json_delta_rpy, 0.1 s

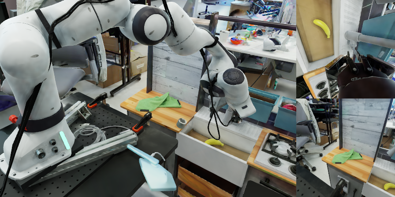R 710 -386 84, 57 -4 -82, 82 12 56, 28. Camera -227 -594 722, 66 54 -53, 63 -77 0

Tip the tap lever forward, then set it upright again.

{}
